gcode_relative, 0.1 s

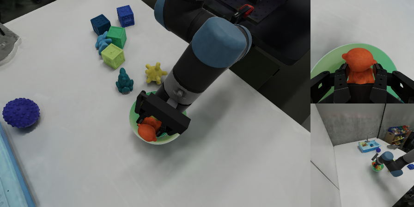R 608 146 65, 42 -13 -90, 30 -91 28, 44. Camera 713 280 533, -31 -33 -89, -75 66 1

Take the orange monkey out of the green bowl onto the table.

G91 G1 X-0.3 Y-0.5 Z15.1 A0.0 B0.0 C0.0 S3.8
